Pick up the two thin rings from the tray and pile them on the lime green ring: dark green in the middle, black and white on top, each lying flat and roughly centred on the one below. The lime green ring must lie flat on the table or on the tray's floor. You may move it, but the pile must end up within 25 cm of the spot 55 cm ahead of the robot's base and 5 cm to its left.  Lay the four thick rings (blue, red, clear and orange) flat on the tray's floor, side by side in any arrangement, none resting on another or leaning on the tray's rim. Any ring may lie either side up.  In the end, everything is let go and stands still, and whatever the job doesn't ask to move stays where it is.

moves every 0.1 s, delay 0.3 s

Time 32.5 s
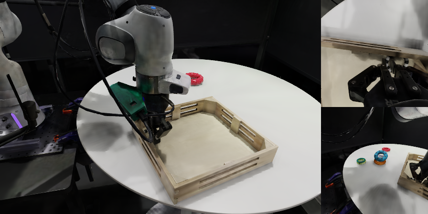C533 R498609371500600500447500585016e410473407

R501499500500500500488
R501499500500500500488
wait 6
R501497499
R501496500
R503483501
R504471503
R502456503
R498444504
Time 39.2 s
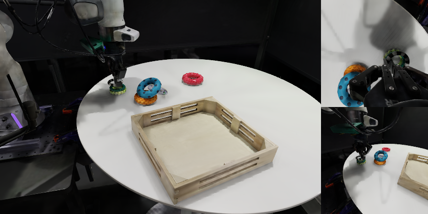C533 R461600440500600498445502584011e370462416

R507504506502502499490
R508503506502502499490
R508503506502502499490
R507503505
R506502503
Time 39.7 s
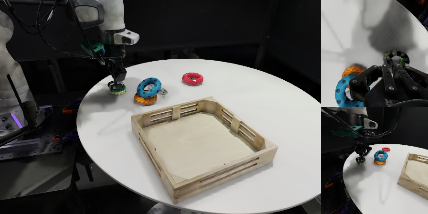C533 R461602441499600498446501584011e372462417

R505501501
R504500500
R503499499
R501499499
hold
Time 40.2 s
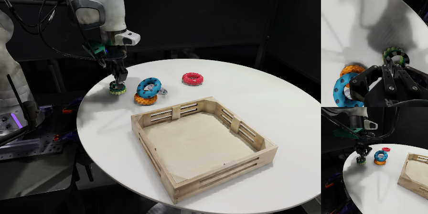C533 R462603442500600500447500585011e374463417

hold
hold
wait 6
R499499499500500500514
R499500499500500500506
R499500499500500500513
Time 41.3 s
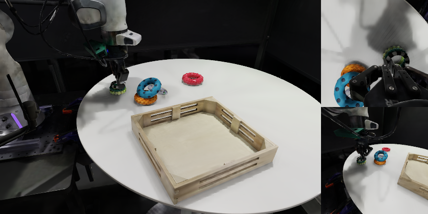C533 R463603442500600500447500585011e375463418

R499499499500500500505
R499496499500500500506
R499493499
R499481499500502500500
R499471499500504500500
